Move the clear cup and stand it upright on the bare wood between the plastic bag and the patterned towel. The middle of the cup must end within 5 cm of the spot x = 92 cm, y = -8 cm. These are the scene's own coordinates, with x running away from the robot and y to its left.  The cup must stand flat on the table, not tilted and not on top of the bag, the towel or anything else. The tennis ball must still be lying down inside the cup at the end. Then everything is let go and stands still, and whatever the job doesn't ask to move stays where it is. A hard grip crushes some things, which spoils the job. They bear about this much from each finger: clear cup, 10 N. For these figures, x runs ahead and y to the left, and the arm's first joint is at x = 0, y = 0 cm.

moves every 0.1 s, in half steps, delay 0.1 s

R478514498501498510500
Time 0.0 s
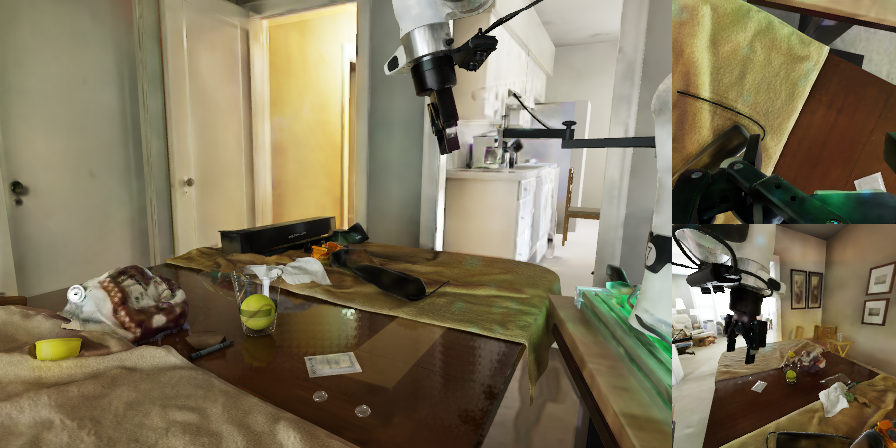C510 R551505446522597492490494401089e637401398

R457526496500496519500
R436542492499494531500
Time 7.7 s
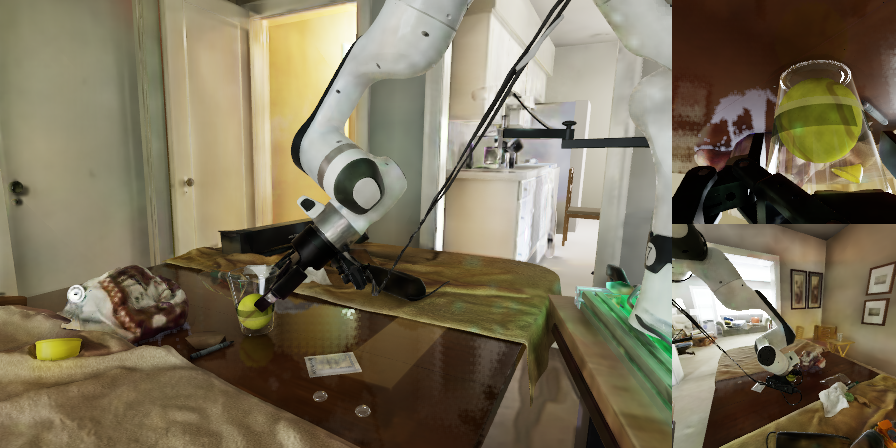C510 R460569436427567488516500401084e560435401

R499440497497498512500
R504420498496498517500
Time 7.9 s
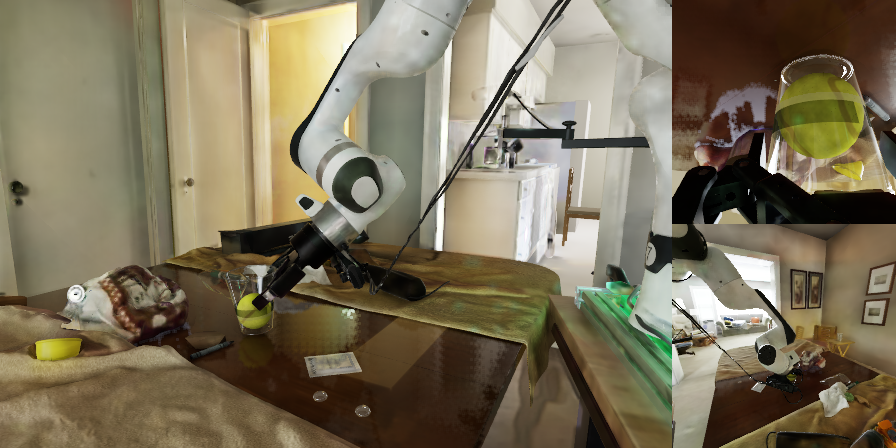C510 R459568436426566488516500401084e561435401

R507410497497498519500
R513406499496498521500
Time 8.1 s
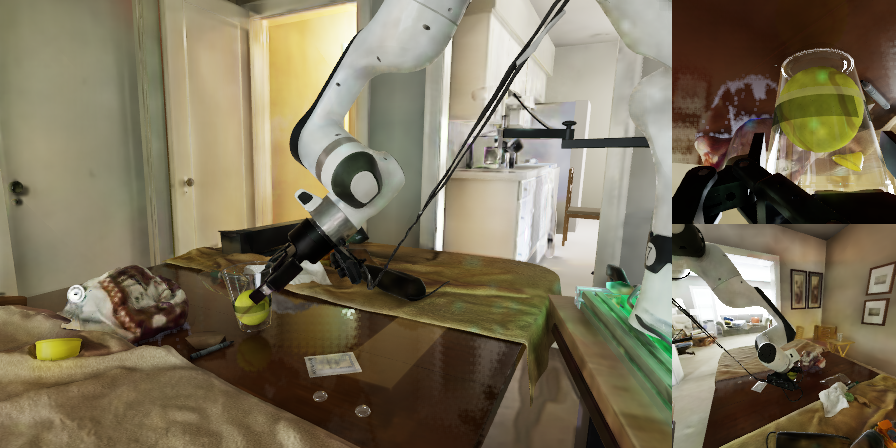C510 R458564436425565488516500401084e562433401

R515426498497498519500
R518446497498498515500
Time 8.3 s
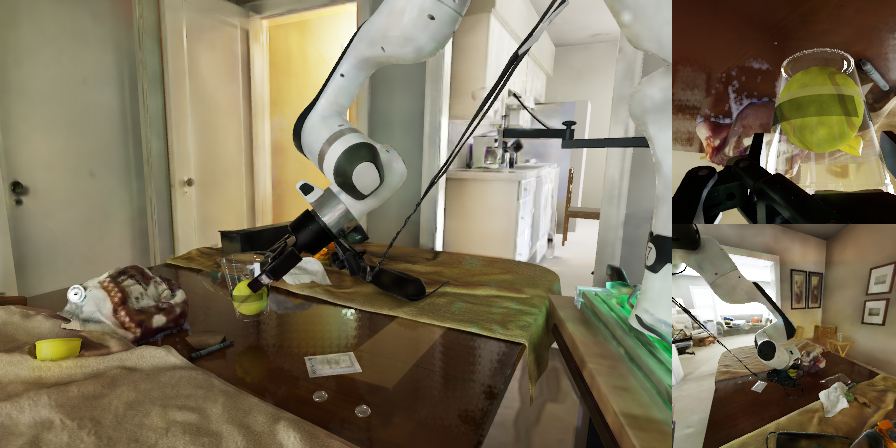C510 R458560436423562487516500401084e564430401

R518464497500498512500
R515474498501496510500
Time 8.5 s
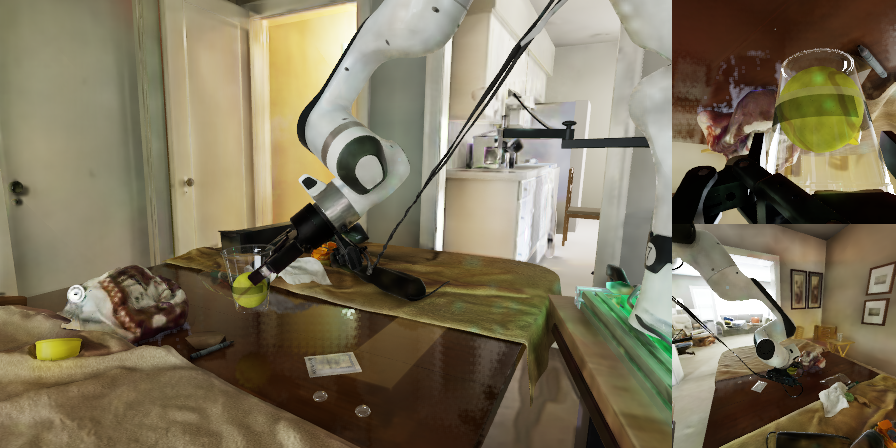C510 R458557436422561487516499401084e565429402

R513476499501496510500
R510476499501496510500
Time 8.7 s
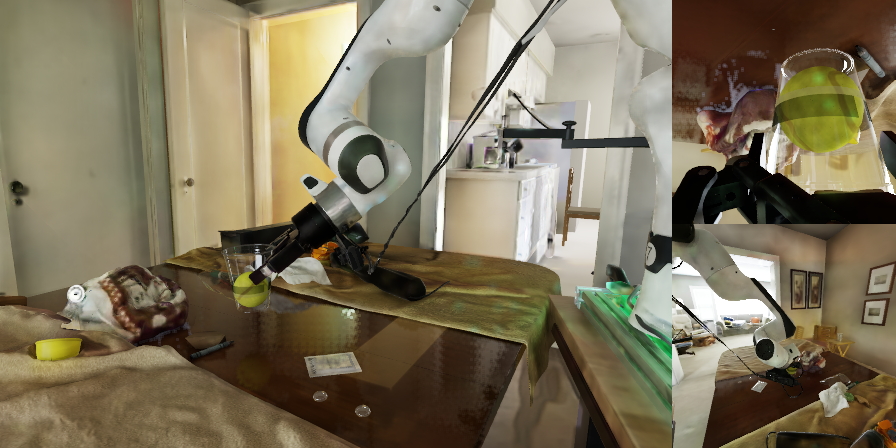C510 R458557436421560486516499401084e566428402

R511478502500498507500
R509482501
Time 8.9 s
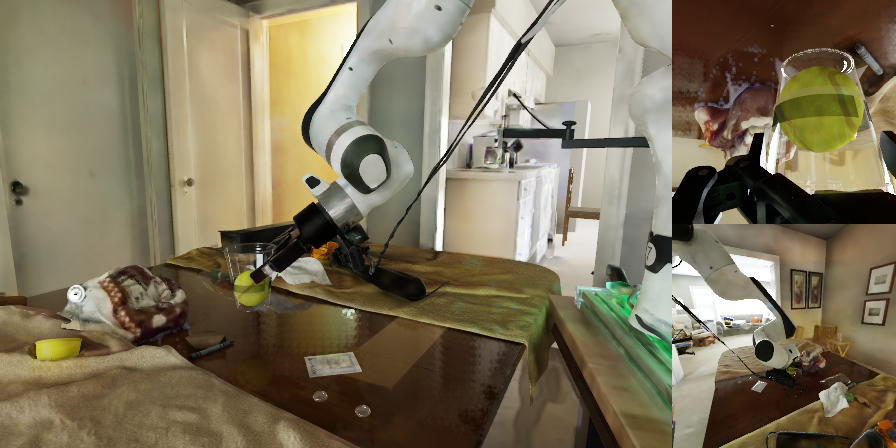C510 R459556436420559486517500401084e566428402

R504488500
R501494498
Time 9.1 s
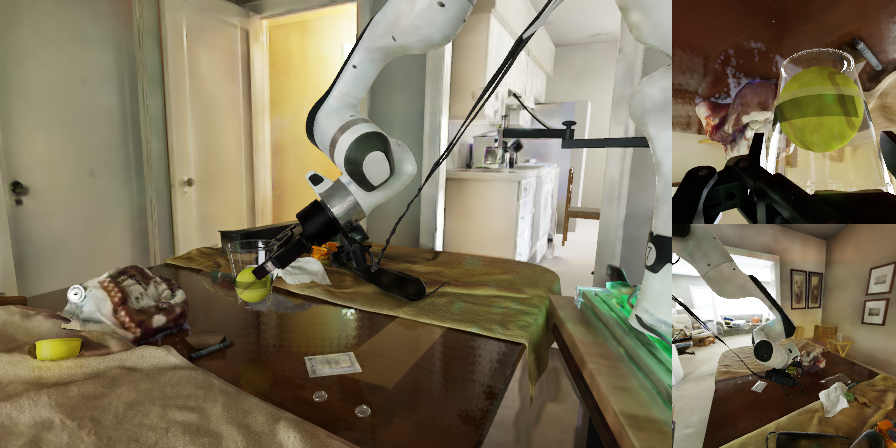C510 R460554436419558486517500401084e568426402

hold
R497504501
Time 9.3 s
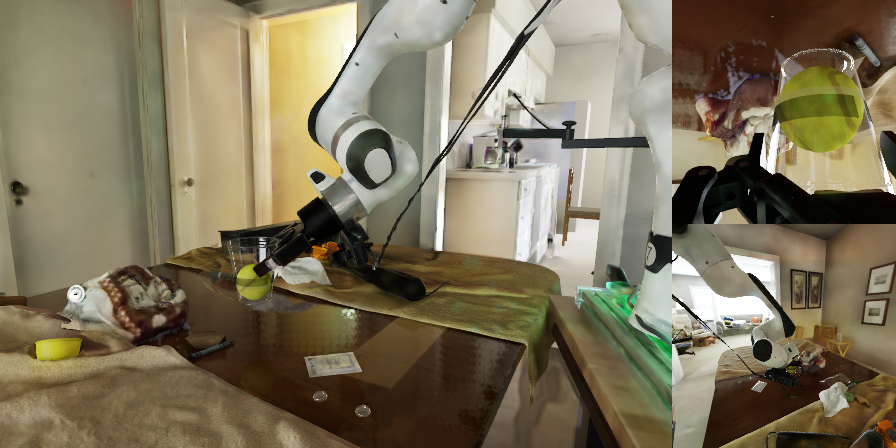C510 R460553436419557486517500402084e568426402

R497506501
R497506501
R497506501
R497506501
R497506501
R497506501
R497506501
R497506501
R497506501
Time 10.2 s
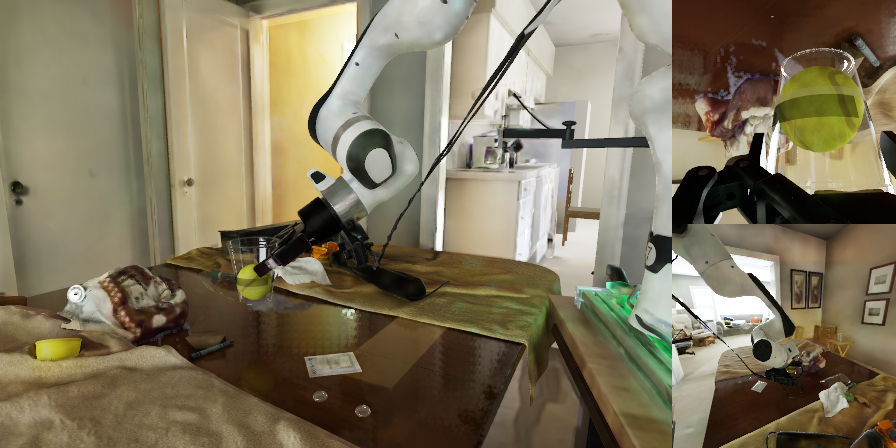C510 R460553436419557486517500402084e568426402

R496504500
R496502500
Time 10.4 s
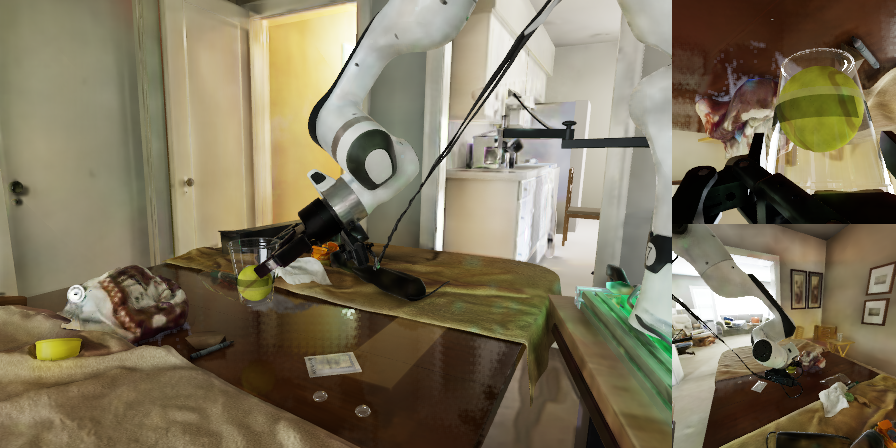C510 R460554436420558486517500402084e568426402

R494500501
R496498502
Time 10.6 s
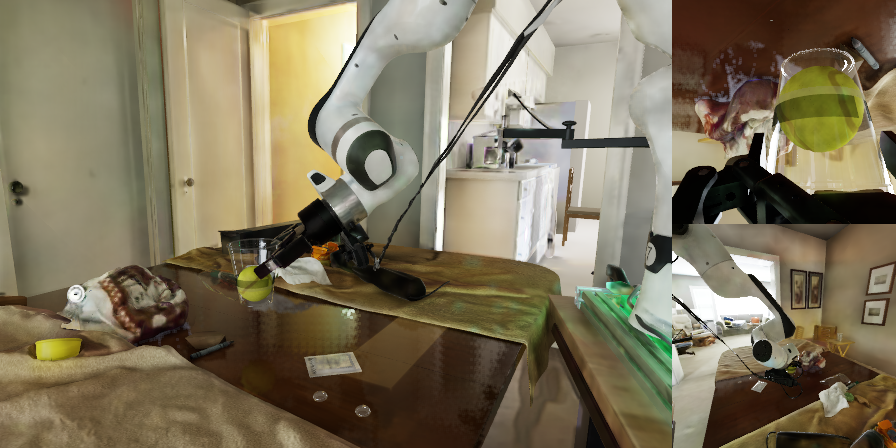C510 R460554436420558486517500402084e568426402

hold
hold
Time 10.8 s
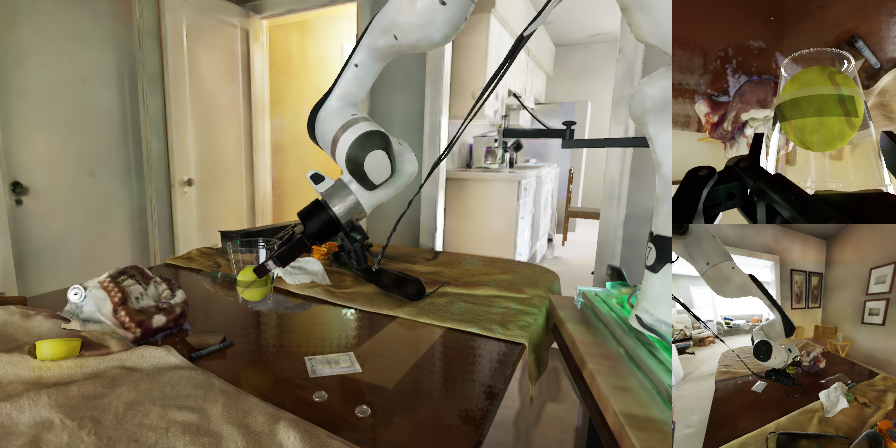C510 R460554436419557486517500402084e568426402

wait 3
R489500510500504500500
R478500519500508500500
R455500540500514500500
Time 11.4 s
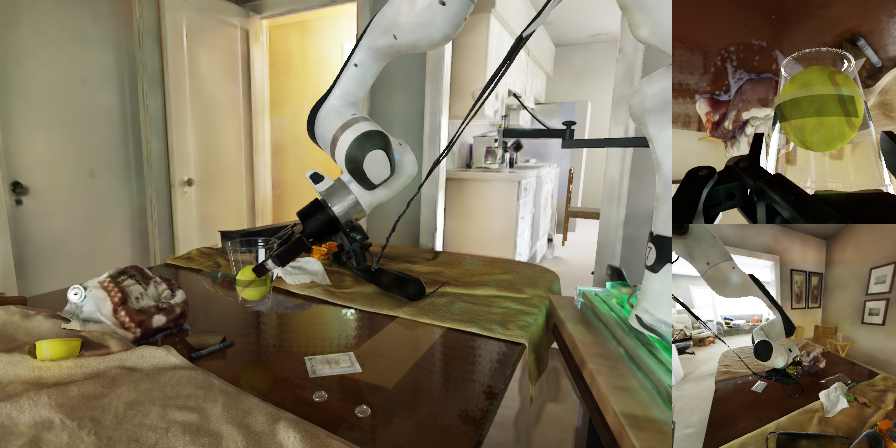C510 R459553437419557486517500401084e567427402

R438502556501520498500
R440504557499520497500
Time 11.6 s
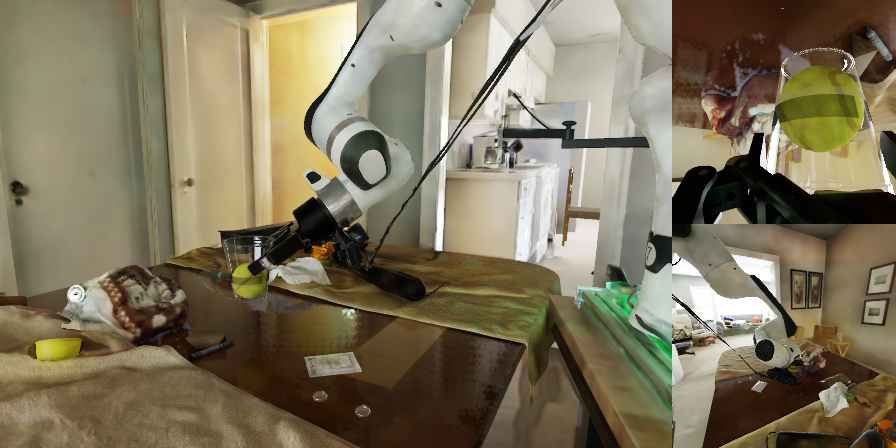C510 R455553440418556489513500401084e566428403

R433506560499522497500
R429508564499524497500
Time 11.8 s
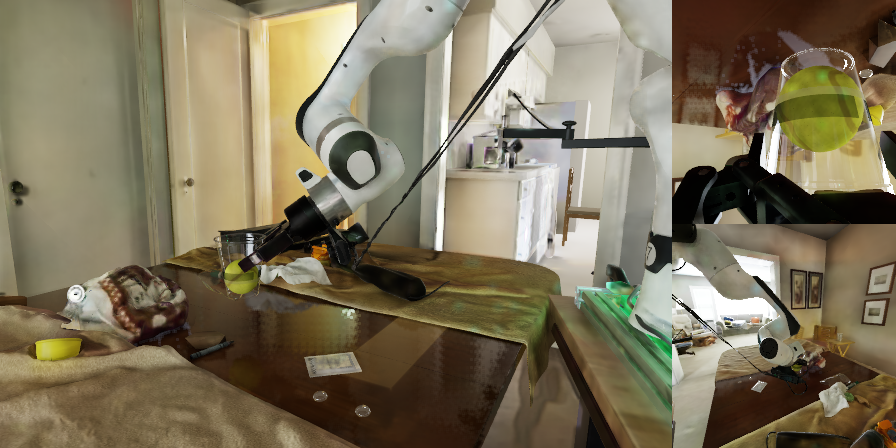C510 R452553443418557492510500400084e564430403

R423508569502526497500
R441508552502520497500
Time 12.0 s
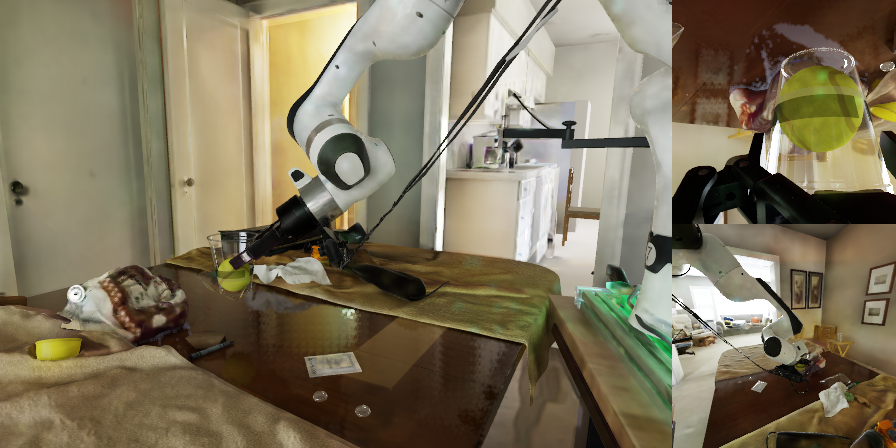C510 R447553447418557496505499400084e562433403

R439508554501520498500
R436506559501522498500
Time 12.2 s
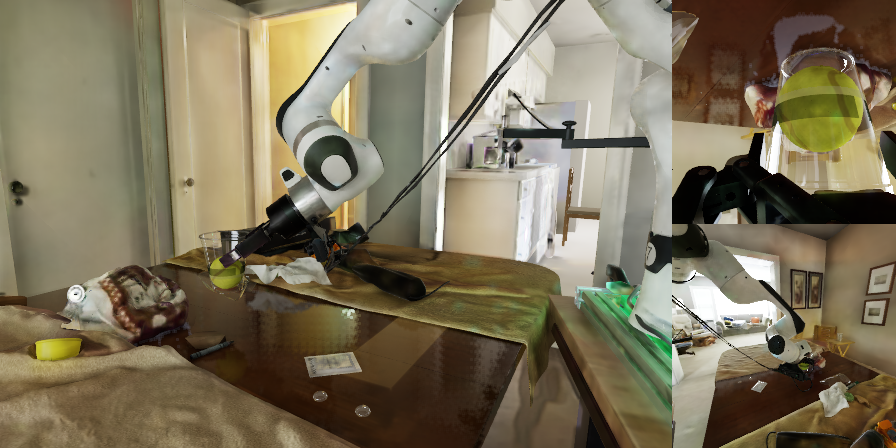C510 R443553451418557500500500400084e559436404

R427502570501524498500
R441502555501520498500
